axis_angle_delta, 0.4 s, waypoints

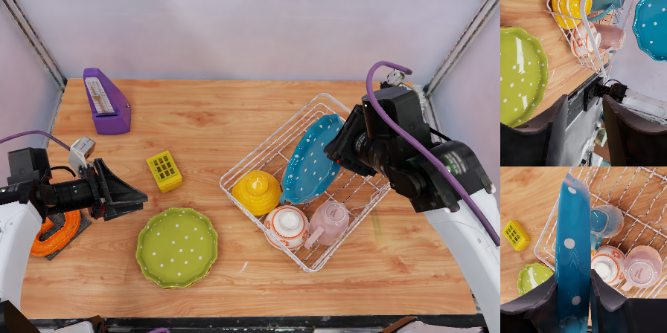R 326 -158 323, 70 14 -70, -22 -89 -39, 24. L 273 227 203, 43 -80 -43, 8 -44 89, 35. Camera -14 13 891, 47 -2 -88, 0 -100 2

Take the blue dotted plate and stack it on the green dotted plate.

right position: 0.7 8.5 4.0; rotation: 0.65 -0.52 0.56 15.8; gripper: 0.0
left position: 1.2 -1.3 1.6; rotation: -0.59 0.19 0.79 10.0; gripper: 3.5
